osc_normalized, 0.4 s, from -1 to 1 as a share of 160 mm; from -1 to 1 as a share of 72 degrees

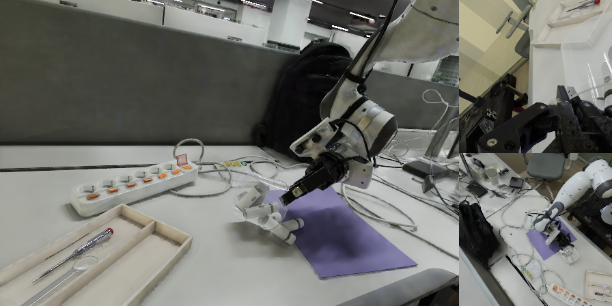R 424 -42 106, -25 93 -26, 66 -3 -75, 6. Camera 75 327 366, 80 -49 -36, -45 -87 18

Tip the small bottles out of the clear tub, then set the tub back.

[0.032, 0.122, -0.002, 0.051, -0.010, -0.004, 0.99]
